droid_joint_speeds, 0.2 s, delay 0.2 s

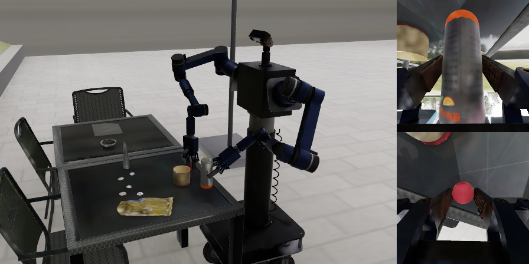R joints -13 82 -83 -102 -69 -117, 341 -79 38, 0 -1 -100, 43 -90 0, 38. L joints 63 70 -115 31 95 72, 350 192 123, 83 -3 -56, 4 100 1, 56. Camera 941 1675 922, -32 -88 -34, -94 34 0

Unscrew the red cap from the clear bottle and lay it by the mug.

[-0.03, 0.01, 0.01, -0.03, 0.01, 0.00, 1.00, 0.09, 0.06, 0.19, 0.09, -0.11, -0.07, 0.78]
